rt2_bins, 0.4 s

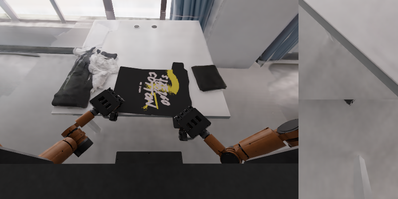R 394 -205 7, 8 -5 -100, -100 1 -8, 0, tips -99 -84 139, -89 -98 128, -43 -76 99, -37 -90 42, -19 -109 36. L 513 218 9, 9 4 -99, 99 -10 9, 22, tips -96 80 143, -88 101 137, -63 117 139, -37 91 42, -18 109 35. Base. Head 0 58. Camera 100 -1 794, 53 0 -85, 0 -100 0

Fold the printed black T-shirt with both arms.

0 128 128 128 128 128 128 255 128 128 128 128 128 128 128 128 128 128 128 128 128 128 128 131 128 125 128 128 128 247 128 129 126 129 125 124 137 113 120 128 128 128 128 128 128 128 128 129 128 128
